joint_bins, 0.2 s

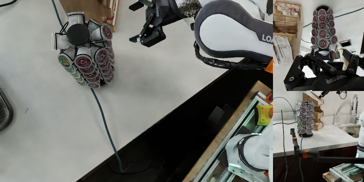R joints 31 -30 -34 -138 25 145 -62, 546 21 380, 54 46 -70, -65 76 0, 88. Camera 326 263 1029, 14 -17 -98, -77 -64 0

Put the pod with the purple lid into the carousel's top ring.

done
